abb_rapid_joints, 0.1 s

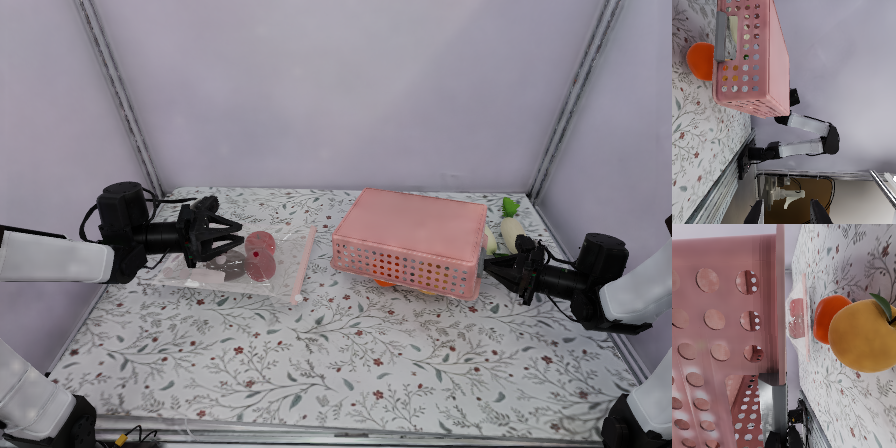R joints -7 99 24 57 -71 75, 326 -279 136, 43 90 -10, -6 -8 -100, 3. L joints -6 89 39 38 73 -80, 314 200 226, 16 -99 -6, 2 -6 100, 25. Camera -181 6 668, 76 2 -64, 2 -100 -1
T_ROB_R: MoveAbsJ [-7.4,98.7,24.2,57.3,-70.7,75.4], vmax, fine, tool0;
T_ROB_R: g_MoveTo 2.9;
T_ROB_L: MoveAbsJ [-6.2,89.0,39.0,38.3,73.3,-80.2], vmax, fine, tool0;
T_ROB_L: g_MoveTo 25.5;

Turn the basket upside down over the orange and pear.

T_ROB_R: MoveAbsJ [-7.4,100.5,24.5,56.5,-71.0,73.3], vmax, fine, tool0;
T_ROB_R: g_MoveTo 0.0;
T_ROB_L: g_MoveTo 26.0;
